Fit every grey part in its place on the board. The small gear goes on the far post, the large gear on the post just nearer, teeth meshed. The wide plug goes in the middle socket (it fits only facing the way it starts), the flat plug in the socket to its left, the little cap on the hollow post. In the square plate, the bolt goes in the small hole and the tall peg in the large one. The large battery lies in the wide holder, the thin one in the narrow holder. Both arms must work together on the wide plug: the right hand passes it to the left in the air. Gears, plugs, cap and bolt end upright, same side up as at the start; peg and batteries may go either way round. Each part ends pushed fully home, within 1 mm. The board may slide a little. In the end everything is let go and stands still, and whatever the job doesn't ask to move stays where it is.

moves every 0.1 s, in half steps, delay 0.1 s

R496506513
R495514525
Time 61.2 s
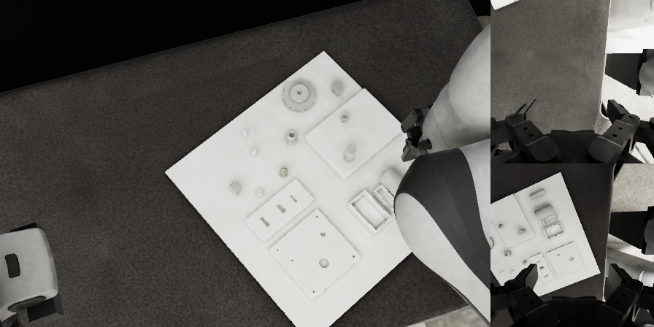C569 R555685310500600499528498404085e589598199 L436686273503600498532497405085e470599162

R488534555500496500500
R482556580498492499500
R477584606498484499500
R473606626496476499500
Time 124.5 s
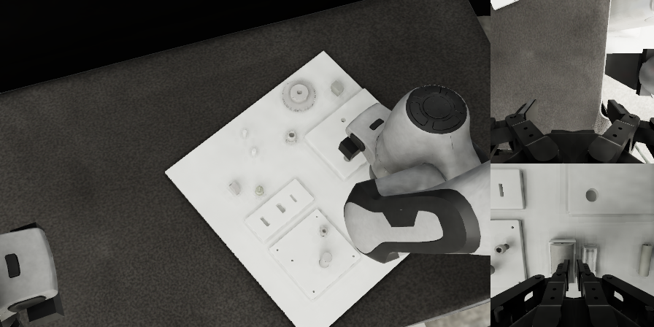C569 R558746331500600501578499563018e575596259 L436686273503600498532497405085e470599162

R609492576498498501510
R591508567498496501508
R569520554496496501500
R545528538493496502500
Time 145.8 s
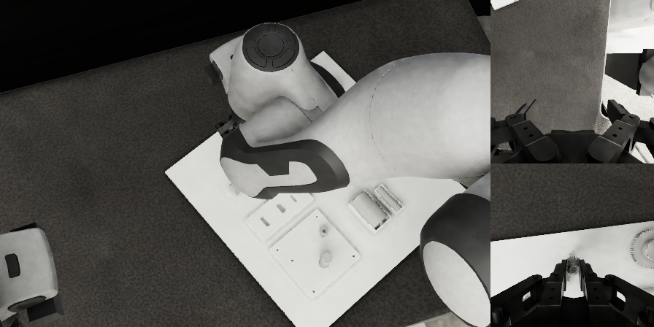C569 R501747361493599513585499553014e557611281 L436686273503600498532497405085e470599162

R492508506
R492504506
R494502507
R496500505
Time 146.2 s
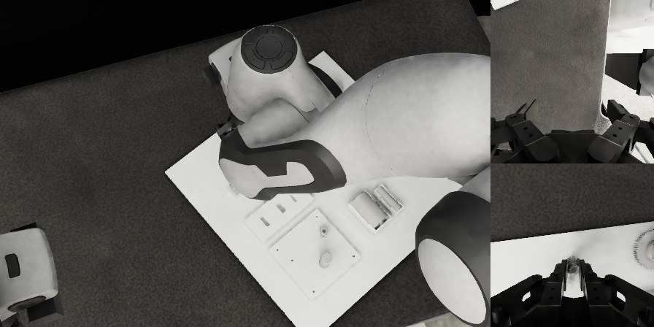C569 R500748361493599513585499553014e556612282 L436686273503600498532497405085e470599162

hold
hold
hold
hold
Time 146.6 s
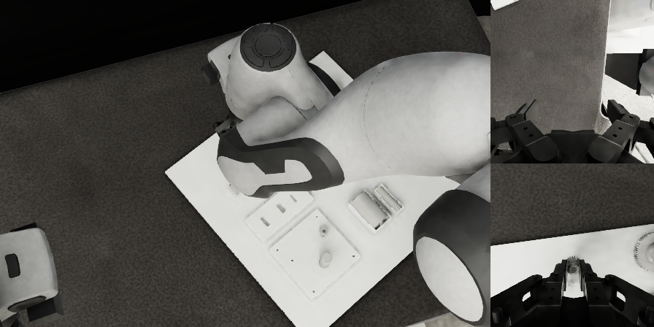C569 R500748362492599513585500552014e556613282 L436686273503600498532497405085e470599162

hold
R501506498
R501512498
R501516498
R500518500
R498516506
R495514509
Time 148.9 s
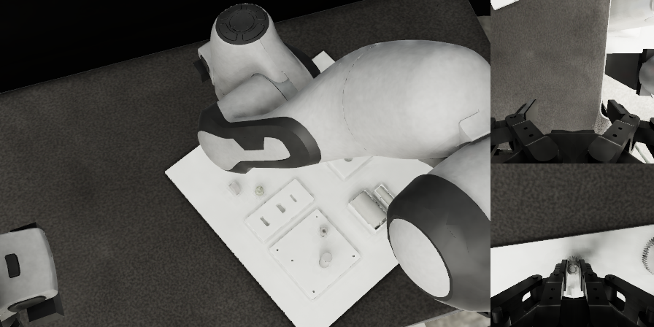C569 R499754363501600500586499551014e553619287 L436686273503600498532497405085e470599162

R497520503
R497520503
R499510502499498502527
R501502498500500500527
R501500498500500500526
R500496500500500500517
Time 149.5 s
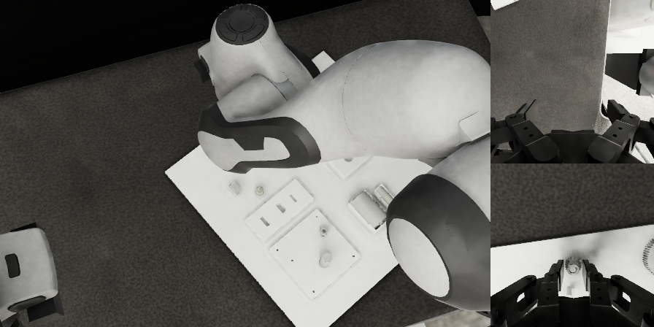C569 R500754363501600500586499551033e553619287 L436686273503600498532497405085e470599162

R500476500500500500507
R500458500
R509448505
R519440506
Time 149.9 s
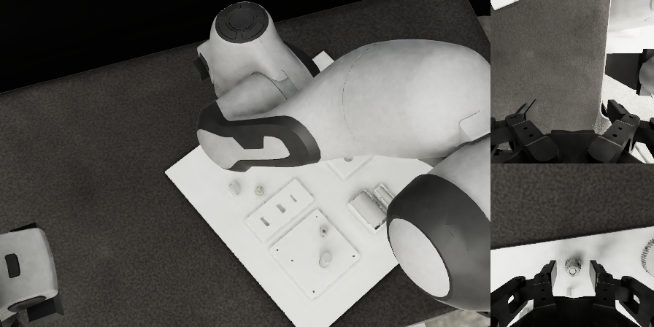C569 R499752364501600501586499551041e553618287 L436686273503600498532497405085e470599162

R551446524
R581456543
R605470560496496501506
R619480571496496501506
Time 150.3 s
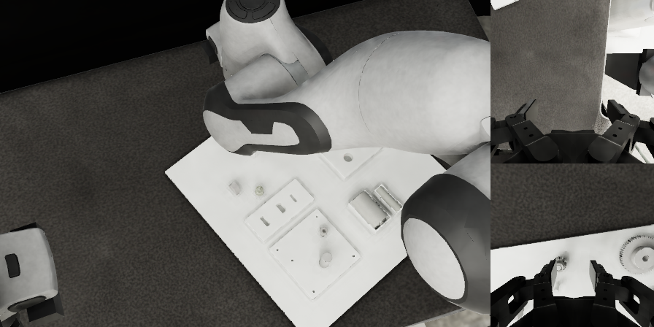C569 R507747370501600501586499551042e557617287 L436686273503600498532497405085e470599162

R605490562496496501505
R585496552
R556506535498494501500
R536512525498494501500
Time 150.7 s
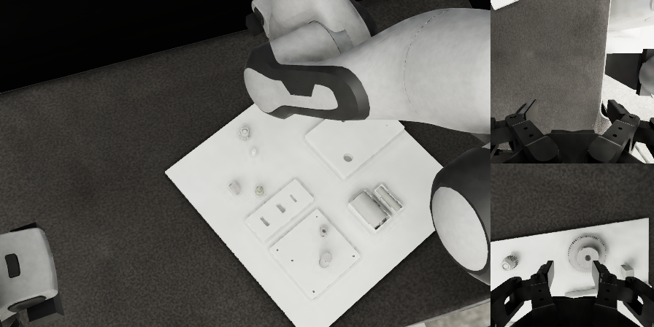C569 R522745380500600501586499551047e562617289 L436686273503600498532497405085e470599162

R519518514
R510520509
R505514506
R503508505
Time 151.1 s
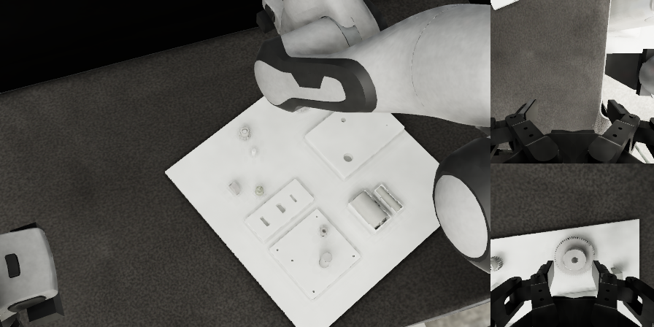C569 R525748381500600500585500552047e563619291 L436686273503600498532497405085e470599162

R502502507
R502498507
R503498505
hold
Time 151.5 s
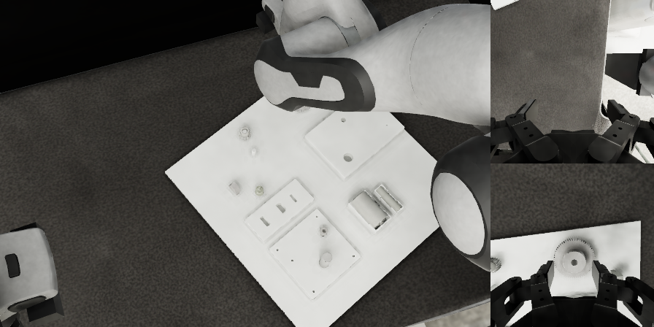C569 R525748382500600500585500553047e564619292 L436686273503600498532497405085e470599162

hold
hold
R497500497
R497500497
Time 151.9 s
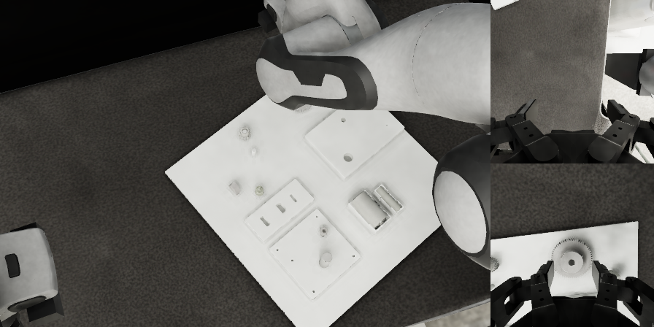C569 R525748382500600500585500553047e564619292 L436686273503600498532497405085e470599162

hold
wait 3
R502514499
R501528498
R500534500
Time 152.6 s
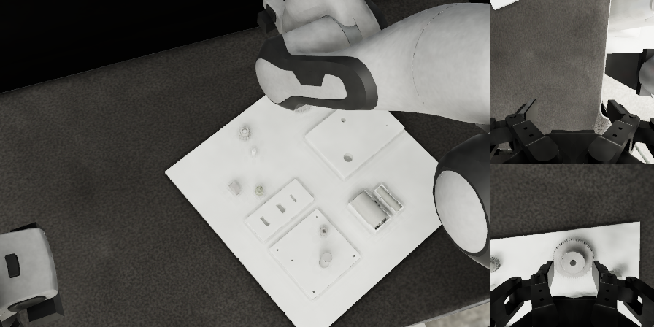C569 R525749381500600500585500553047e564620292 L436686273503600498532497405085e470599162

R499534502
R500524506
R500512508
R501504511
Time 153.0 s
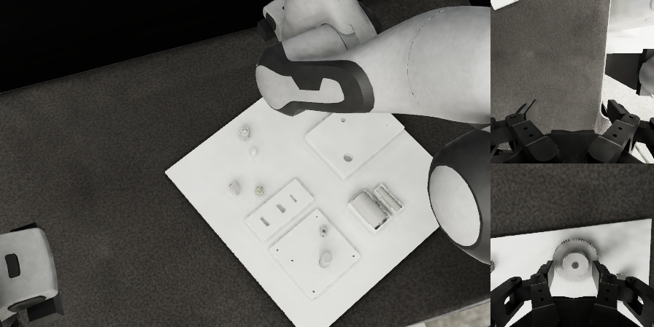C569 R525754380500600498585501553047e564622294 L436686273503600498532497405085e470599162

R501498511
R502498507
R503500505
R504502501
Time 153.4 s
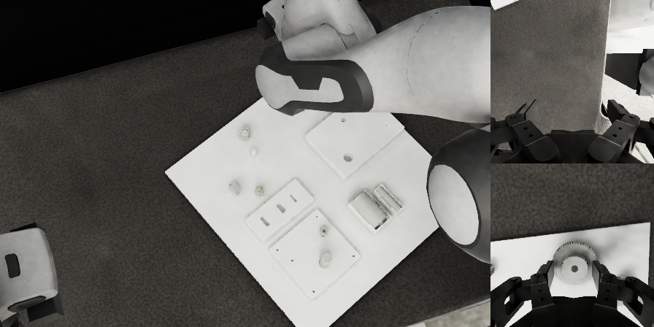C569 R524753382499600500585501553047e564622294 L436686273503600498532497405085e470599162

R504502501
hold
hold
hold
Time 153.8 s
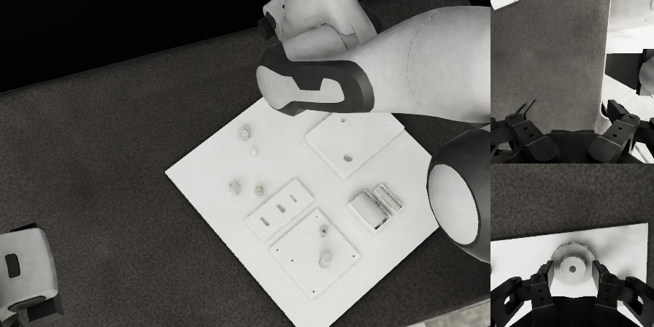C569 R525753382500600500584500554047e564622294 L436686273503600498532497405085e470599162

hold
hold
R499500498500502500460
R499500498500502500460
R499500498500500500460
